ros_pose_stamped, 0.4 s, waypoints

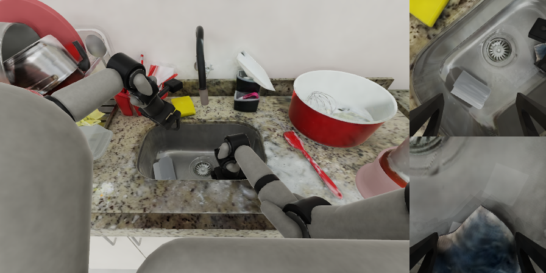R 478 -7 -155, 6 5 -100, 35 -94 -3, 78. L 556 196 90, 31 -25 -92, -61 -79 1, 74. Base. Camera 65 59 532, 70 3 -72, 2 -100 -2
right_pose: {position: {x: 0.4783, y: -0.0068, z: -0.1550}, orientation: {x: -0.984, y: -0.176, z: -0.032, w: 0.020}}
right_gripper: {position: 0.0783}
left_pose: {position: {x: 0.5563, y: 0.1962, z: 0.0900}, orientation: {x: 0.927, y: -0.315, z: 0.189, w: 0.071}}
left_gripper: {position: 0.0739}
base: {forward: 0.0000, left: 0.0000, turn_left: 0.000}

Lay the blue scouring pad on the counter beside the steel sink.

right_pose: {position: {x: 0.4823, y: -0.0087, z: -0.1310}, orientation: {x: -0.976, y: -0.208, z: -0.044, w: 0.042}}
right_gripper: {position: 0.0755}
left_pose: {position: {x: 0.5569, y: 0.1962, z: 0.0910}, orientation: {x: 0.926, y: -0.316, z: 0.192, w: 0.072}}
left_gripper: {position: 0.0737}
